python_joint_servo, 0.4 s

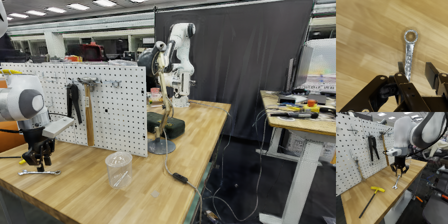R joints -2 25 23 -141 -30 163 -74, 412 207 40, 0 0 -100, -86 -52 0, 36. Camera 170 -492 444, 82 49 -30, 52 -86 1
arm.servo_j([-0.032, 0.440, 0.402, -2.469, -0.527, 2.841, -1.294])
arm.gripper.move(0.036)

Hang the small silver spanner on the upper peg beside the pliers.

arm.servo_j([0.037, 0.506, 0.335, -2.428, -0.574, 2.872, -1.226])
